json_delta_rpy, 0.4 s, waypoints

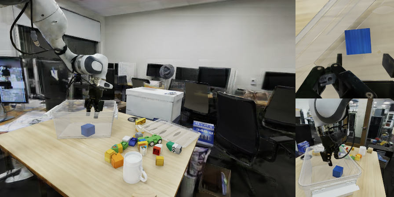R 568 92 101, -27 -8 -96, -1 100 -8, 70. Camera 133 -591 412, 79 56 -24, 59 -81 6

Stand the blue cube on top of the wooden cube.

{"arm": {"position": {"x": -2.2, "y": 1.5, "z": -16.6}, "rotation": {"roll": 4.7, "pitch": 4.8, "yaw": 6.1}, "grip": 0.80}}
